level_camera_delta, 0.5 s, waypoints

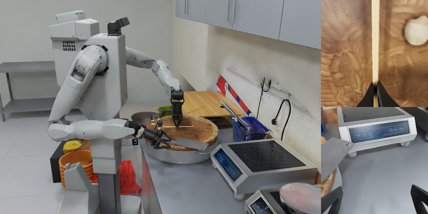R 46 736 1438, 92 37 -10, -10 -2 -99, 89. L 108 764 1744, 0 100 0, 1 0 100, 5. Camera 935, 0 34 94, 100 0 0

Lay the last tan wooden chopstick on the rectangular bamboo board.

L584487689499461501495
